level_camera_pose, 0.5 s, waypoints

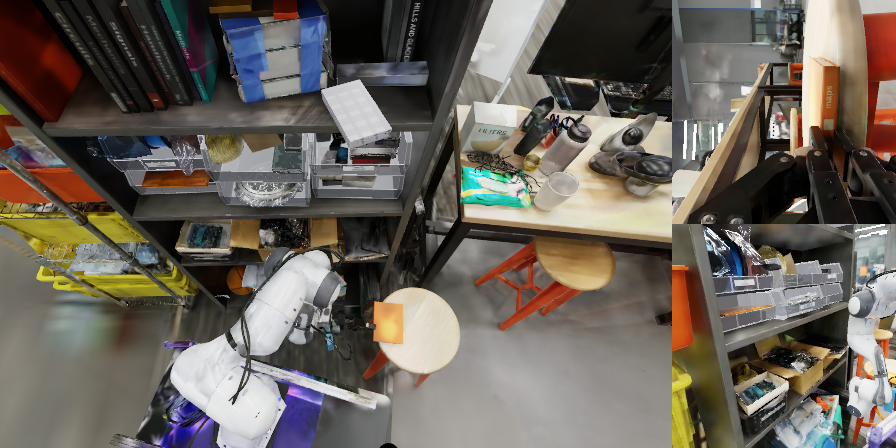R 143 1364 304, 99 -1 -13, 1 100 0, 12. Camera 1055, 0 87 49, 100 0 0
R536841326599499487501600500012

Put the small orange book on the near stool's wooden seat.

R535841326599500486500600500028
